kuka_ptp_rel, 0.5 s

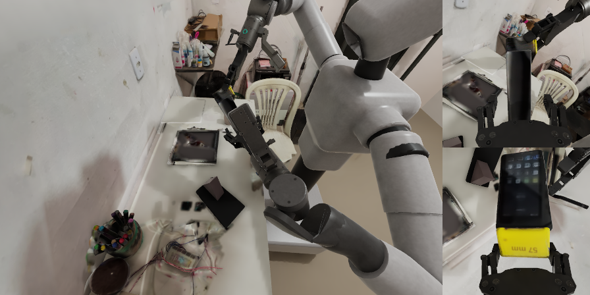R joints 141 42 -114 -108 25 -14 43, 406 8 406, 36 63 -69, 7 72 69, 71. L joints -1 69 -15 -122 -94 45 -33, 361 135 375, 33 -93 -18, -84 -38 38, 72. Camera 390 522 721, 4 -65 -76, -100 -7 0

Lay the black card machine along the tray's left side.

R: GRIP(30.5)
L: PTP_REL {A1 -5.39, A2 0.51, A3 6.95, A4 -0.49, A5 -1.40, A6 -1.92, A7 3.17}
